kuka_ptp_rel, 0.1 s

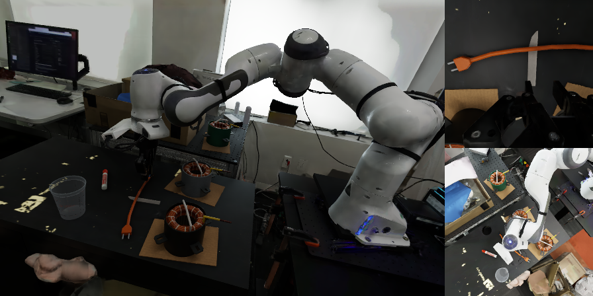R joints -46 69 60 -88 -65 117 -157, 687 -17 121, 0 0 -100, 9 -100 0, 34. Camera 406 577 572, 6 -90 -44, -98 -14 16

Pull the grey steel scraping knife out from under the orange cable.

PTP_REL {A1 0.31, A2 0.53, A3 -0.55, A4 0.31, A5 -0.28, A6 0.51, A7 0.03}
GRIP(33.6)
